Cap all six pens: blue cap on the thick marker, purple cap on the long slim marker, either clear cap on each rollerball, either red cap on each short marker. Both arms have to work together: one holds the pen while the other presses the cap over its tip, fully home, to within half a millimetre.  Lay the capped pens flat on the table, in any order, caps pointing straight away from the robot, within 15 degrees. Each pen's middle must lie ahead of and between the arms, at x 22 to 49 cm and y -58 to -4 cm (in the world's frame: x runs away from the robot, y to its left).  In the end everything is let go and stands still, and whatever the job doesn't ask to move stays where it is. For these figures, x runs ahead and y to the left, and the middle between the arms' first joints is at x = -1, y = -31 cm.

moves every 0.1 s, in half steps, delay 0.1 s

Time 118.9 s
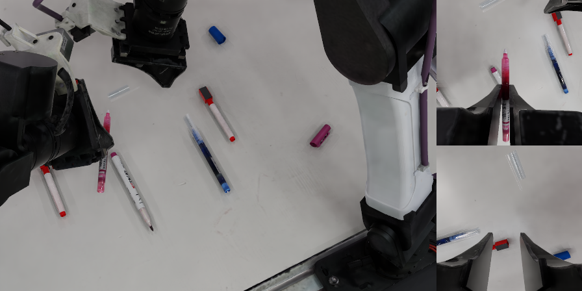C559 R475662375464593494480499598034 L459652348518568571596471503009

R436504489491464500500 L491456500511432479492
R444504487489466499500 L488460498507434481492
R463502485489474499500 L487468500507448486492
R472502485490474497500 L485472499505450487492
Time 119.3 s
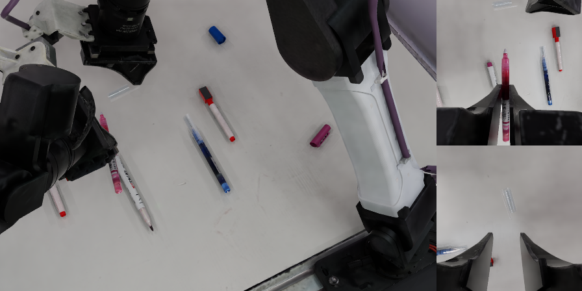C559 R464663376465593489465498594034 L459650345504567574589464527009

R479502485490474497500 L485472499506452488492
R478502486490476497500 L488470498505454489492
R479504485489476499500 L490464497506452488492
R485506481489476499500 L490462497507450486492
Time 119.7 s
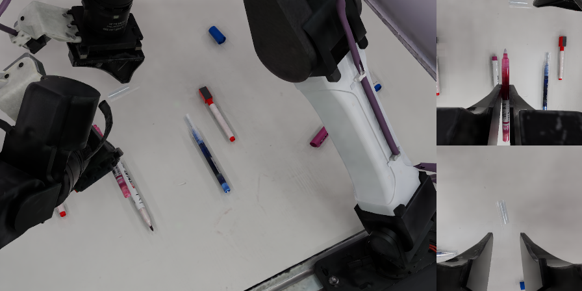C559 R460664377467593485456499590034 L459651342493569572581462544009

R489504481489480499500 L491456504511454488492
R491506482489482499500 L493450510513460489492
R491508482491484500500 L493448514512464490492
R490512484491486500500 L493450514512464490492
